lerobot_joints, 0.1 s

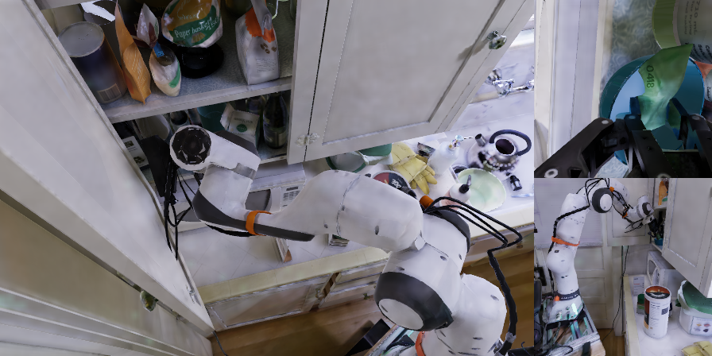R joints -15 21 33 -90 -35 130 141, 756 113 410, 46 -16 -87, 82 -30 49, 28. Camera 223 304 1314, 35 -29 -89, -64 -77 0
{"j1.pos": -15.4, "j2.pos": 20.8, "j3.pos": 32.6, "j4.pos": -90.4, "j5.pos": -35.4, "j6.pos": 130.4, "j7.pos": 140.6, "grip.pos": 33}

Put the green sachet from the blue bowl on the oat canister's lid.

{"j1.pos": -16.3, "j2.pos": 15.3, "j3.pos": 32.6, "j4.pos": -93.4, "j5.pos": -35.5, "j6.pos": 131.8, "j7.pos": 141.6, "grip.pos": 0}
